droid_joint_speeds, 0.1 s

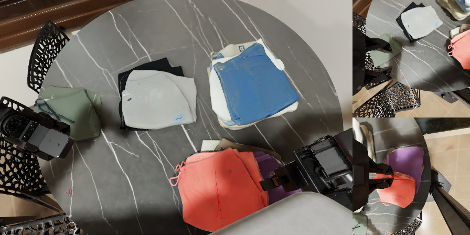R joints -152 -54 168 -143 29 -26 34, 233 -198 178, 0 18 -98, -27 95 17, 8. L joints -102 85 -104 -117 -3 4 -77, 404 358 223, 9 -5 -99, -85 52 -10, 46. Camera 164 62 844, 41 -5 -91, -12 -99 0

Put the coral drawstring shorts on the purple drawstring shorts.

[0.07, -0.54, -0.03, 0.05, 0.27, -0.24, 0.31, 1.00, 0.00, 0.00, 0.00, 0.00, 0.00, 0.00, 0.00, 0.50]
